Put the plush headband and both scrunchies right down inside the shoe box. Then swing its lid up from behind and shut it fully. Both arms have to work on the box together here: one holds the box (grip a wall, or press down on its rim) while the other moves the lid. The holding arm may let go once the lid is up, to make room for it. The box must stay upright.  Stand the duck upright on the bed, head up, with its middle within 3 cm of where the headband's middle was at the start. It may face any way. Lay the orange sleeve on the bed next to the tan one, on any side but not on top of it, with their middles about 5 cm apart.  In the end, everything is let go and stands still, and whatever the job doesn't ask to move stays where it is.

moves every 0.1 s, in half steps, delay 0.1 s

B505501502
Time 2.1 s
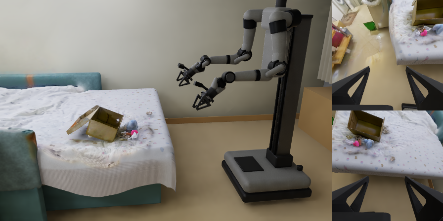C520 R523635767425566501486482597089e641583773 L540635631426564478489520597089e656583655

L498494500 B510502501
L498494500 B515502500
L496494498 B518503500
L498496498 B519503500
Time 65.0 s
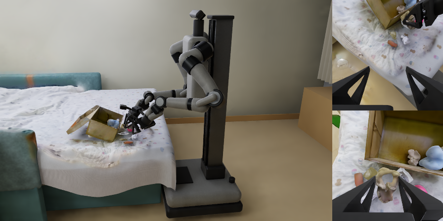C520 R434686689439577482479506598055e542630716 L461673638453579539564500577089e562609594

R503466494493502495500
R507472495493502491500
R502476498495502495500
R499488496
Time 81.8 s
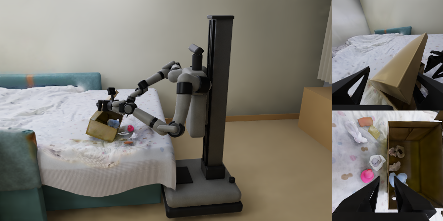C520 R437685719469578446407463501035e518603785 L406648682438513577578519560089e517660612

R579496653508506501500e493324449 L532602442520494482500
R548484629511504506500 L529602435527494475500
R534490565 L520604452522498483500
R531504540 L515610464515500494500
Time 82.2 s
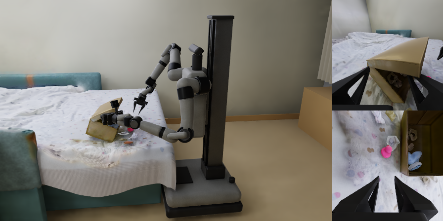C520 R449684742466580450407462502037e516577779 L411664673436508577577504564089e528665612

R512502520 L509586479508500499500
R503502510 L502560486504498501500
L500524468
L503506442
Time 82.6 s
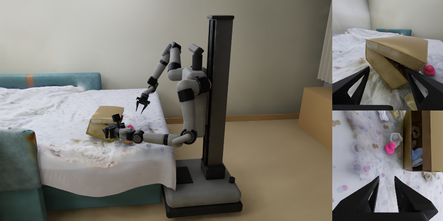C520 R452684746467580450407462502037e516575778 L413680668436505577577500564089e532668613

L505488410501498494500
L511474401500500488500
L512462403498500484500
L511458411501500480500
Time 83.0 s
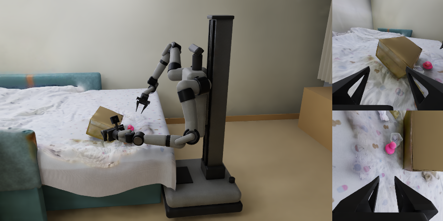C520 R452684746467580450407462502037e516575778 L414676651436508576576496565089e535665607

L508464437502500484500
L506476456499500490500
L504492482501502494500
L503500494
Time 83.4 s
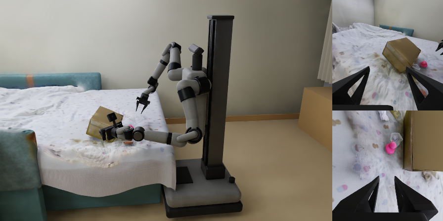C520 R452684746467580450407462502037e516575778 L415668639437514576576491565089e536661599

hold
L500502498
L500504498
L501504496
hold
